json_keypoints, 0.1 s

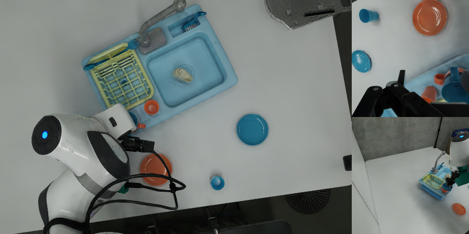R 478 65 214, -10 -33 -94, 32 88 -34, 80. Camera 459 -38 1154, 7 -1 -100, -17 -99 0
{"arm": {"points": [489.9, 104.0, 326.8, 462.3, 20.4, 231.1, 493.9, 108.8, 197.0]}}

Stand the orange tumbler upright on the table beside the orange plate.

{"arm": {"points": [519.8, 68.7, 338.4, 493.1, 0.5, 230.9, 532.3, 90.6, 210.8]}}
